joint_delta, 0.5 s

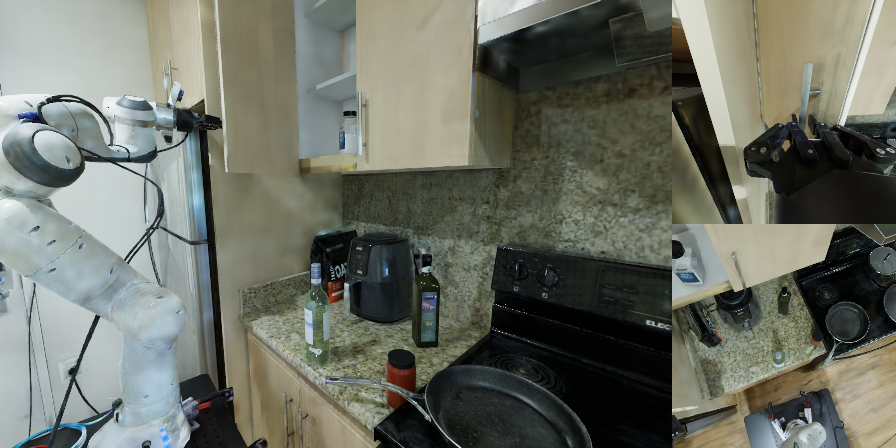R joints 14 -39 36 -108 -54 123 -110, 330 355 754, 99 -10 -3, -10 -99 0, 27. Camera -39 -740 550, 61 78 -14, 79 -62 -2

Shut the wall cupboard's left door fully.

R490512496509482526503474
